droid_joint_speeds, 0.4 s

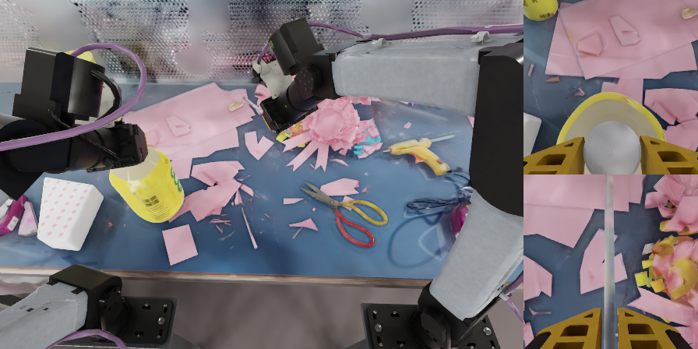R joints 33 105 78 -28 -2 -4, 388 -6 127, 46 34 -82, 61 -79 1, 6. L joints -14 47 46 -48 -15 -20, 242 252 197, 67 10 -74, 18 -98 3, 31. Camera -83 -3 566, 59 4 -81, 3 -100 -2

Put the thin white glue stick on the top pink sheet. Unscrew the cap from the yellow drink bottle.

[0.22, 0.45, 0.46, -0.02, 0.14, 0.22, 1.00, -0.01, -0.01, 0.01, 0.02, -0.02, -0.01, 0.29]
